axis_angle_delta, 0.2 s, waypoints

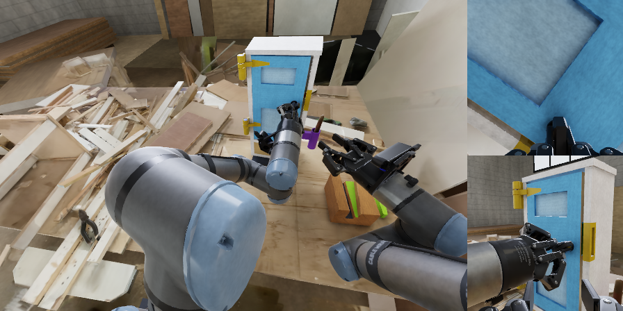R 499 -153 332, 80 60 0, 60 -80 1, 51. L 666 -62 330, 99 -13 0, 8 59 80, 13. Camera 73 6 734, 65 19 -74, 17 -98 -10

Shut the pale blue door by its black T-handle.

right position: 0.0 0.0 0.0; gripper: 5.0
left rotation: 0.99 -0.13 0.00 26.3; gripper: 0.0
